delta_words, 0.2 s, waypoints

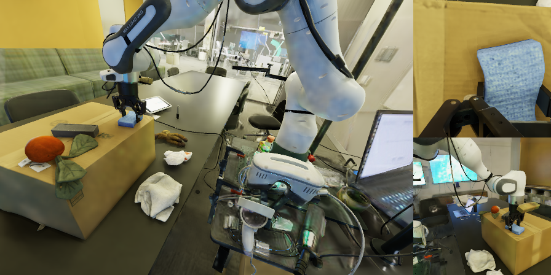R -287 351 650, 1 100 0, 98 -1 -18, 59. Camera 625, 8 52 85, 99 -15 0

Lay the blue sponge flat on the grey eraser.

R left 4 up 42 near 4 cw 1 close 40
